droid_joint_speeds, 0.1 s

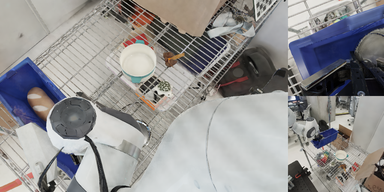R joints 33 50 -1 -93 8 160 132, 641 399 67, 23 18 -96, 94 -30 17, 3. Camera 417 325 748, 25 -24 -94, -70 -71 0

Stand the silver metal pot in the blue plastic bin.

[0.00, 0.10, 0.01, 0.06, 0.00, 0.04, 0.00, 1.00]
